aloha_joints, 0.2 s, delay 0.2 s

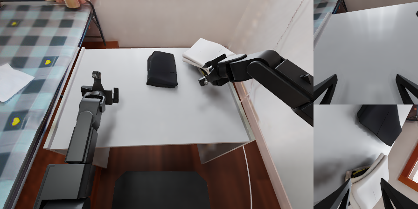R joints -41 38 50 -91 34 53 10, 636 -185 130, 60 30 -74, 61 43 67, 49. L joints 5 -8 0 87 0 0 -34, 601 269 54, 84 9 -54, 2 -99 -13, 99. Torso joints 60. Base. Camera 219 27 572, 50 0 -86, 0 -100 0
[0.080, -0.137, 0.004, 1.516, 0.001, 0.007, -0.600, 0.99, -0.715, 0.655, 0.867, -1.585, 0.588, 0.924, 0.179, 0.49, 0.060, 0.000, 0.000, 0.000]

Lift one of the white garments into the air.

[0.080, -0.137, 0.004, 1.516, 0.001, 0.007, -0.600, 0.99, -0.823, 0.767, 0.998, -1.486, 0.740, 0.787, -0.163, 0.50, 0.060, 0.000, 0.000, 0.000]
